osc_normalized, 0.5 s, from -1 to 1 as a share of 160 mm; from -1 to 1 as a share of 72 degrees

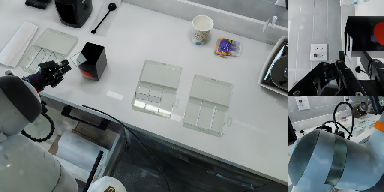R 526 194 122, 66 -75 0, 0 0 -100, 30. Camera -1 -151 962, 45 4 -89, 9 -100 0

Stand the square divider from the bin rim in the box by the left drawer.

[0.091, -0.100, -0.001, 0.000, 0.000, 0.000, 0.29]
